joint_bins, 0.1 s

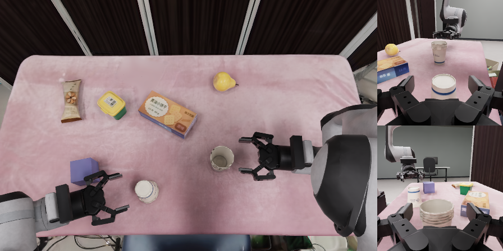R joints 4 36 -27 -134 78 73 145, 404 -166 123, 7 100 -2, 100 -7 -1, 85. L joints -7 17 39 -163 -78 91 134, 291 182 118, 32 -92 -21, -94 -33 -1, 85. Camera 212 -18 839, 37 2 -93, 2 -100 -1

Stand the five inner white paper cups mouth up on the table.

128 129 128 128 128 127 128 255 128 128 128 128 128 128 128 255
